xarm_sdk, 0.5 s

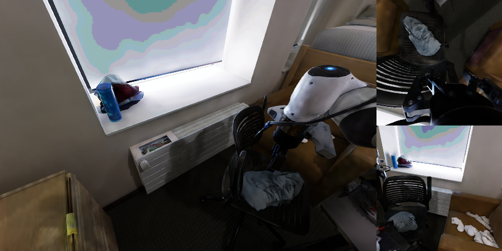R 300 511 105, 1 -2 -100, -76 65 -2, 88. Camera 25 890 570, 74 -15 -66, -18 -98 2
arm.set_servo_cartesian([299.7, 510.7, 104.6, -178.7, -0.6, -130.4])
arm.set_gripper_position(850)

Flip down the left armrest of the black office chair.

arm.set_servo_cartesian([309.9, 595.7, 138.5, -180.0, -1.2, -132.5])
arm.set_gripper_position(847)
